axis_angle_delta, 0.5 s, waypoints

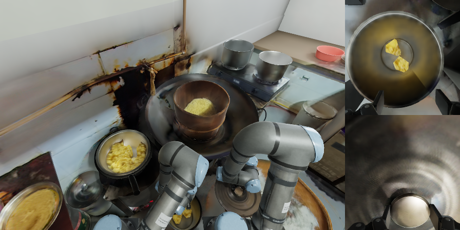R 258 -455 608, -21 2 -98, -8 -100 0, 62. L 248 -113 448, 4 3 -100, 100 -2 4, 78. Camera -101 -38 1747, 69 1 -72, -1 -100 -3

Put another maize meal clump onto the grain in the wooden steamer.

right position: -1.0 8.4 0.1; rotation: -0.69 -0.57 -0.46 0.2; gripper: 4.5
left position: 4.6 10.0 15.8; rotation: -0.05 0.18 -0.98 11.9; gripper: 7.7
